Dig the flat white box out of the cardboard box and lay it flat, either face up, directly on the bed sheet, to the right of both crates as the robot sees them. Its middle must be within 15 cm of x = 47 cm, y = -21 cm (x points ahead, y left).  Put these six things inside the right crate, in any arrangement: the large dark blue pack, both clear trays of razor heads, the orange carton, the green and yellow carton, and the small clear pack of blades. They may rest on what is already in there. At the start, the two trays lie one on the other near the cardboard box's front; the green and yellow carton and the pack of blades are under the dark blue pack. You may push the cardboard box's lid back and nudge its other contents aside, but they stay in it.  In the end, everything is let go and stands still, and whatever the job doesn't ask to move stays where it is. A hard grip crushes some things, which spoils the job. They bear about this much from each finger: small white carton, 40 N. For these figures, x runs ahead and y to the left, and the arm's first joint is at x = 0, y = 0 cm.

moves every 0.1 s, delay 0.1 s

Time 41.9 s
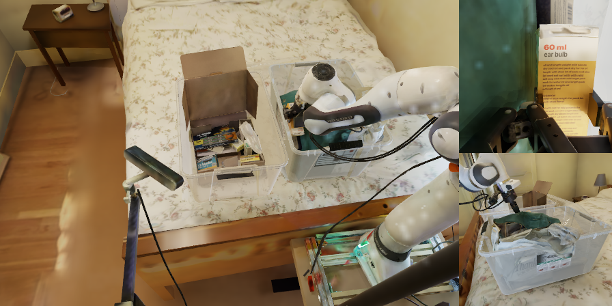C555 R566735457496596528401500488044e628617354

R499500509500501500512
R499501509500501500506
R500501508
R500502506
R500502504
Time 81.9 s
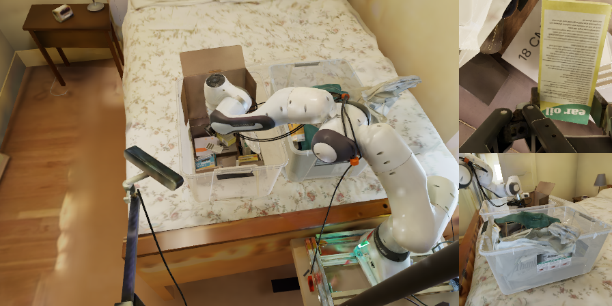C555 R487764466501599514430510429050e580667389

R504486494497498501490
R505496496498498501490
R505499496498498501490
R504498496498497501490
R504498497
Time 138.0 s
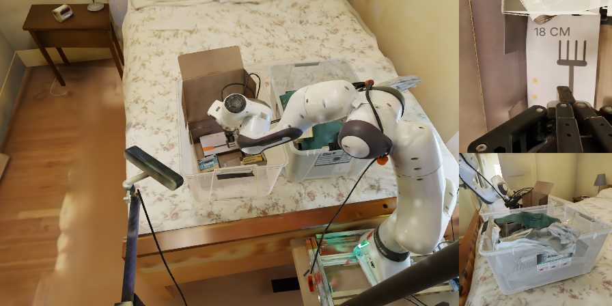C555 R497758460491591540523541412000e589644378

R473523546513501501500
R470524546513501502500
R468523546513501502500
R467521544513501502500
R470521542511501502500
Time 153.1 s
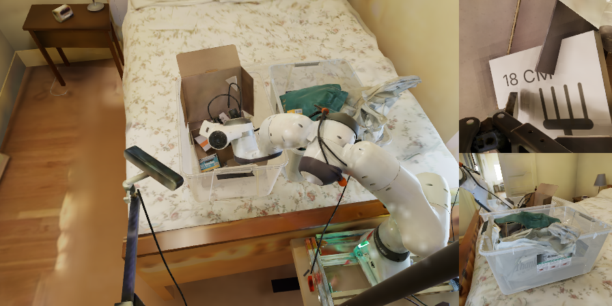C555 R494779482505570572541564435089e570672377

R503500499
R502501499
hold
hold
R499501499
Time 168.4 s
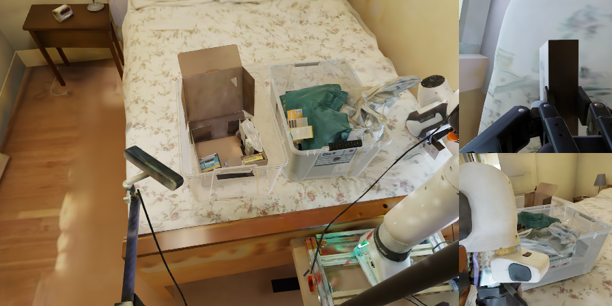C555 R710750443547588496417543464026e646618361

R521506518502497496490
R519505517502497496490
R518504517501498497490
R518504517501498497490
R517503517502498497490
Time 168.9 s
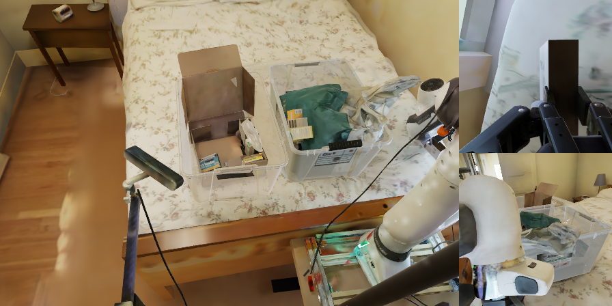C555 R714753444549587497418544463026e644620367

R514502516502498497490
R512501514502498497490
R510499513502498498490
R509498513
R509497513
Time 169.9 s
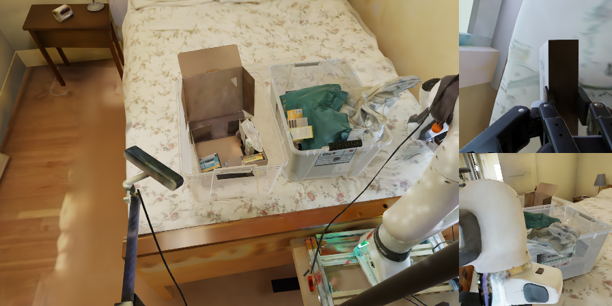C555 R718754448550586500420547462026e643622372

hold
hold
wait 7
R499506499
R499514499
R499521499
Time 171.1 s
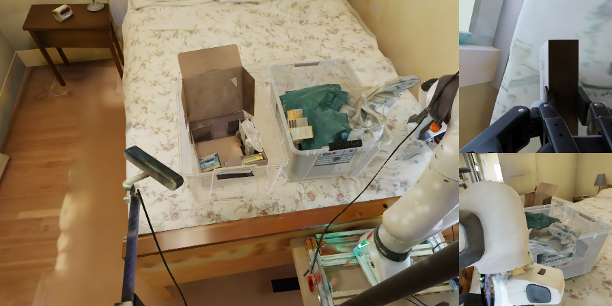C555 R718754449551586500420547462025e642623374

R499527498
R499529497
R499528498
R499521498
R499514499
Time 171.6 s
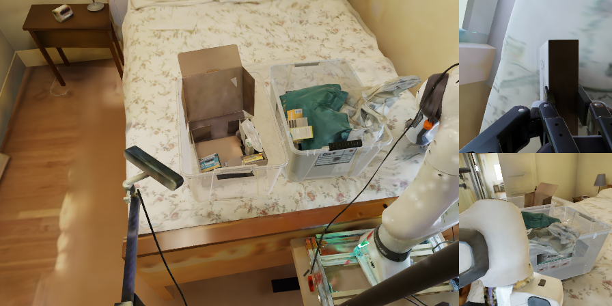C555 R718761449550586501421547461025e641625379

R500500500500500500490
hold
hold
hold
R500500500500501500514
R500500500501501500506
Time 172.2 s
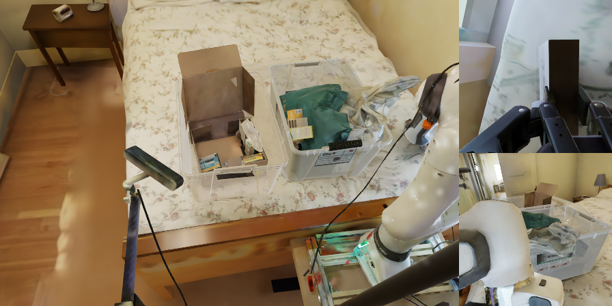C555 R718761449550586501421547461025e641625380

R499503499502500501509
R498507498504500502500
R495511495504499502506
R492516491505498502500
R491519489505498502508
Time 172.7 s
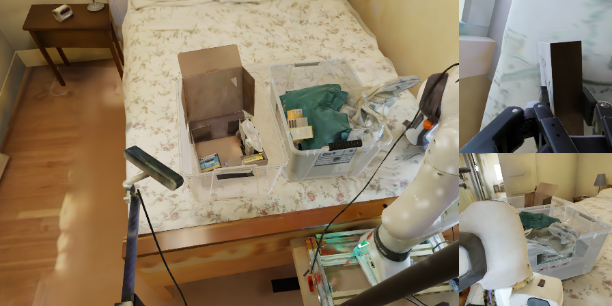C555 R717761451549587505421547461035e641626380

R490521489504498502506
R490523489503498502512
R490523490502499501508
R492524490502499501515
R493524491502499500509
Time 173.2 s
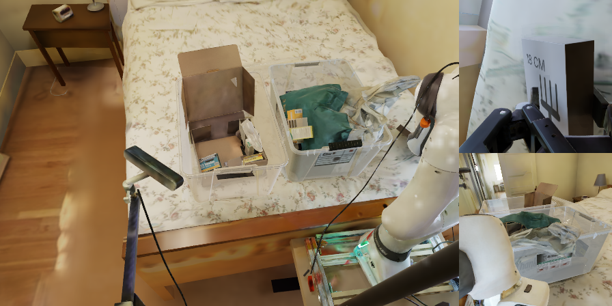C555 R714767449545588512420546462052e641627383

R495525492501499500516
R496525493500500499509
R497525494499500498516
R498524495499500498509
R494517494499501498510
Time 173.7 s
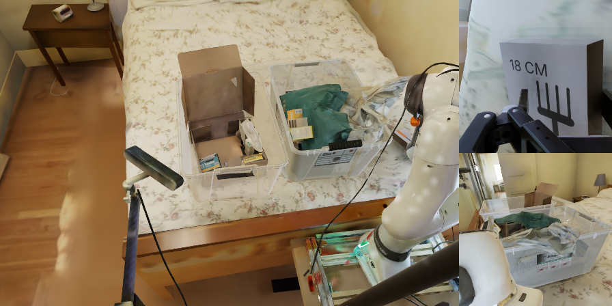C555 R712775447544589515420546461074e638632390

R492510494
R492505494
R490502493
R490502490
R489502489
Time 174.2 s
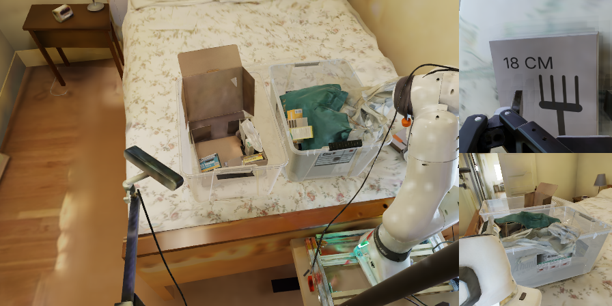C555 R709778446544588514420546461080e634635393

R489503488
R489503488
R491503489
R494502490
R496502492
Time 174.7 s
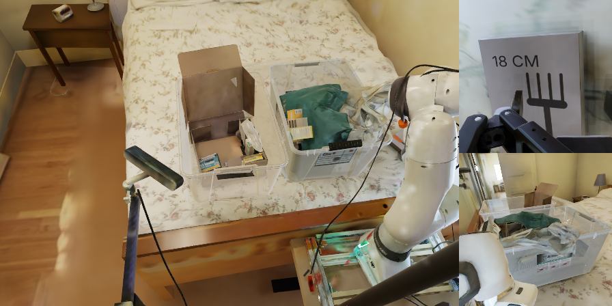C555 R706778445544588514420546461080e631635393

R498502492
R498502493
R498502493
R498502494
R498502496
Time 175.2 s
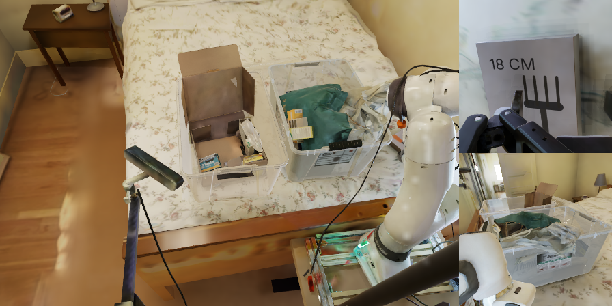C555 R705778444545588514420547462080e630635393

R499501498
hold
hold
hold
hold
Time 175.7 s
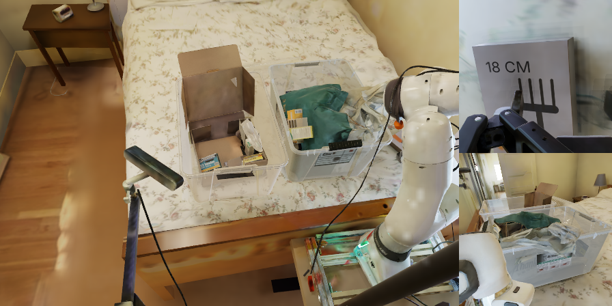C555 R705779443545588513420547462080e628636393

R500487501500500501500
R500475501499500502500
R501456500499501504500
R501439500498501506500
R501431499498501508500
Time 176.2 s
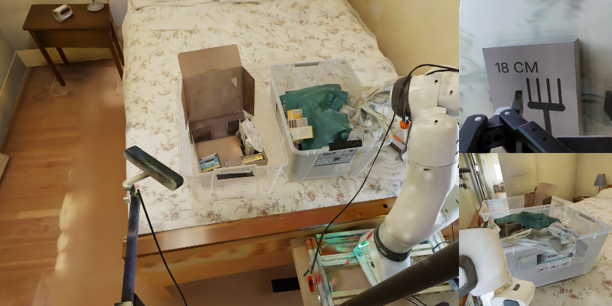C555 R706774443546588512420547463080e632631387

R500429497499500509500
R499436494499500509500
R498445493499499509500
R497457494499499507500
R498467495499498506500
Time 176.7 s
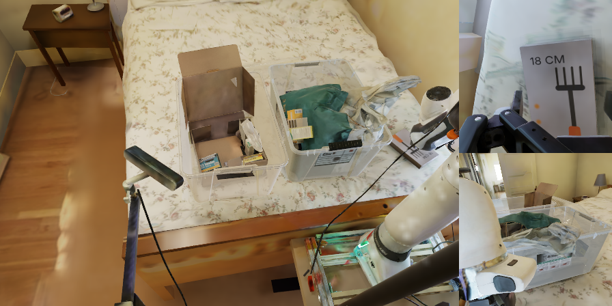C555 R708753443541591509416541464080e648618359

R498478496498498504500
R499486497498498502500
R499491497
R499494498
R500494498
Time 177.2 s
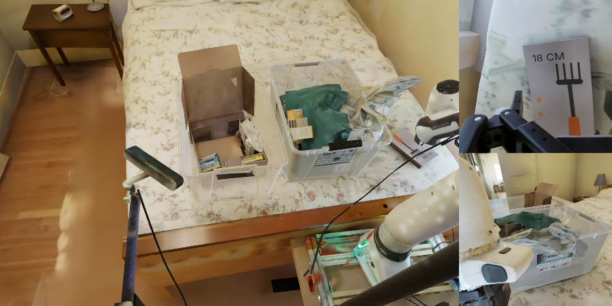C555 R707748442538592510415539465080e654617349

R500494498
R501494499
R501495499
R500497500
hold
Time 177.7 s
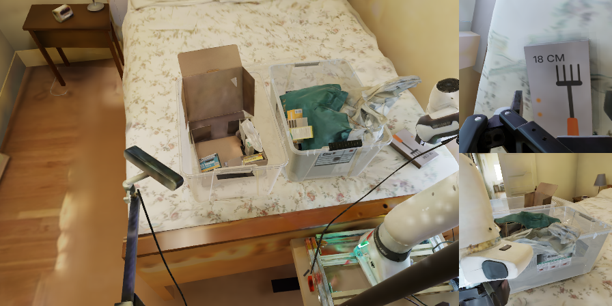C555 R707746442538592508416538462080e654617348

hold
hold
hold
hold
hold
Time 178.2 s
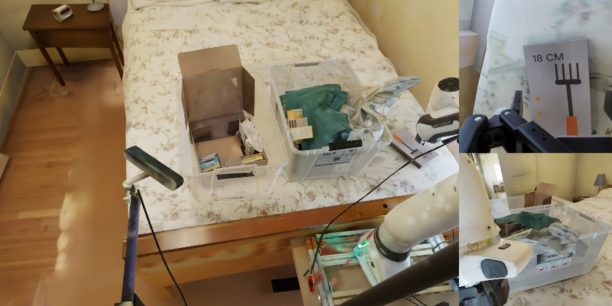C555 R707746442537592508415537463080e654617347

hold
hold
hold
hold
hold
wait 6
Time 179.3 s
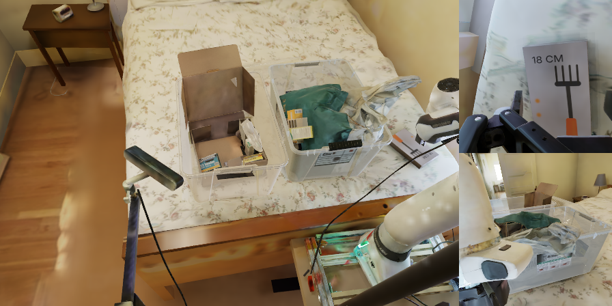C555 R707746442537592508415537462080e654617347

hold
hold
hold
hold
hold
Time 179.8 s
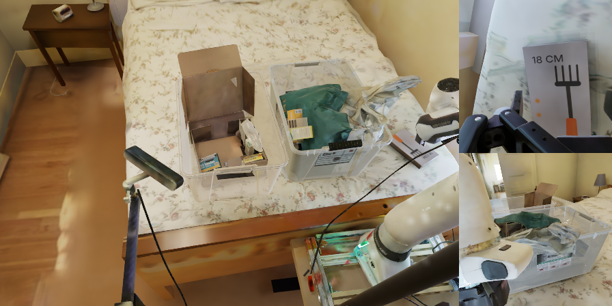C555 R707746442537592508415537462080e654617347

done
